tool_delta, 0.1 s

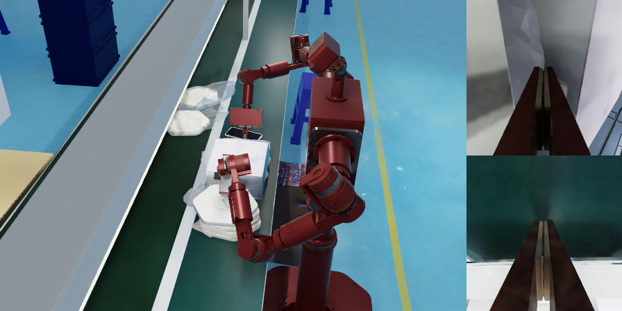R 51 1258 1955, -7 88 -48, 99 0 -14, 0. L -10 1201 1593, 9 71 70, 9 -71 70, 0. Camera 1300, 0 56 83, 100 0 0

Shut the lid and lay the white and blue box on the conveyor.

R487500497501495500500 L500500500
